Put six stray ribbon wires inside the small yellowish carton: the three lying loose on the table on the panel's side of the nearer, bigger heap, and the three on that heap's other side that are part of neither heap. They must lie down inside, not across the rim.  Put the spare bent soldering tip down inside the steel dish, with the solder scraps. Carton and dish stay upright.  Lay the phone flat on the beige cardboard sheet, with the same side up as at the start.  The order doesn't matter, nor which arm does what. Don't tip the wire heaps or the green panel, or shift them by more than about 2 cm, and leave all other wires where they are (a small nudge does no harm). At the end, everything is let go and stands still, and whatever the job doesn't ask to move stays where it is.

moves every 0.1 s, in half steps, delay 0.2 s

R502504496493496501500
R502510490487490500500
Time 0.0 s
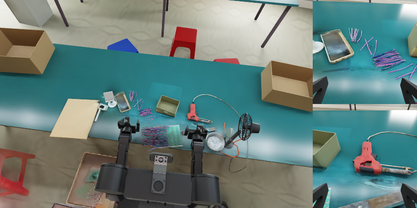C558 R574787383509535593599502490099e575798265 L463787394511537592599498489099e440799280

R516516482470480498481
R527522473456472497481
R542512473454468488473
R540514473450464486485
R537522475449464482474
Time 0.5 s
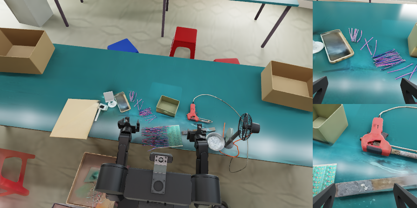C558 R573794377491560580600505507075e586795267 L463787394511537592599498489099e440799280

R536530478448464478485
R525536477447462476477e607428558
R528536480450464474487e609414563
R537544475453466468490
R534552475458468470500
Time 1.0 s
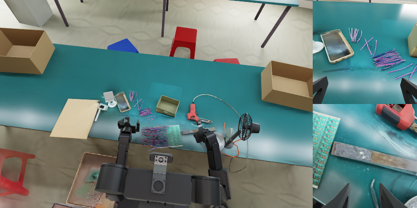C558 R578799370481590540592502540034e610782279 L463787394511537592599498489099e440799280

R525544477467476475500e569410552
R525528487479486481500e543436540
R513514494491494492500
R506510498
R507506499
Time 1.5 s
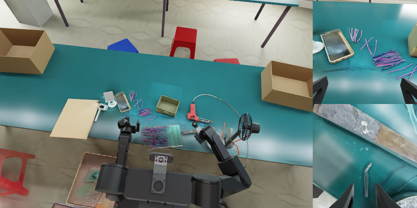C558 R582807365493599512581499558029e627763291 L463787394511537592599498489099e440799280

R506504498
R506504498
R506504498
R506504498
R504502499
R504500499
hold
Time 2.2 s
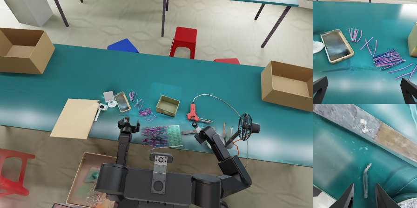C558 R583808365494599510581499558029e628763292 L463787394511537592599498489099e440799280

hold
hold
hold
R500506500
R502512499
R503512497e516474510
